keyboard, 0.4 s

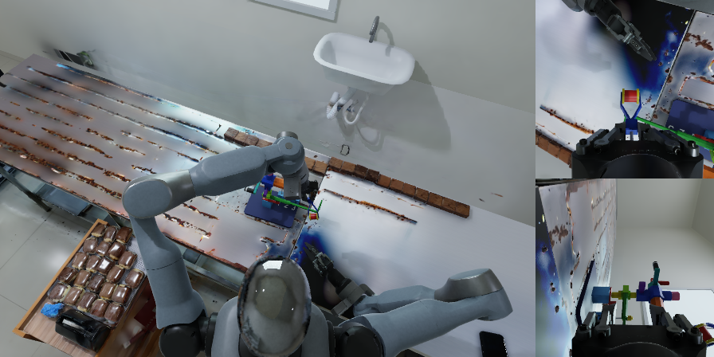R 159 1117 460, -65 -2 76, 2 -100 -1, 45. L 158 936 551, 33 94 10, -94 32 11, 17. Camera 1229, 1 83 56, 100 -2 0

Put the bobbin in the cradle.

R> z2 L> d29 f18 s15 i13 e5 j8 x14
